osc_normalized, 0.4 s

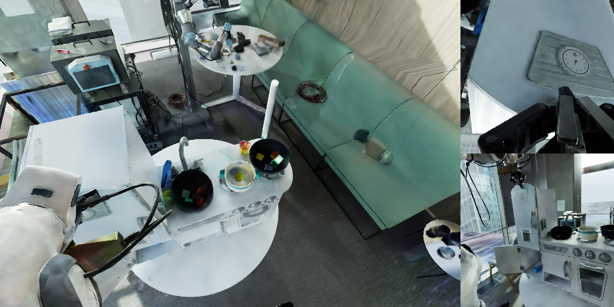R 558 232 850, 59 16 -79, -26 97 0, 1. Camera 298 -18 1284, 53 -19 -82, -33 -94 0

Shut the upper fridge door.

[0.048, 0.001, -0.001, 0.006, 0.006, -0.001, 0.99]
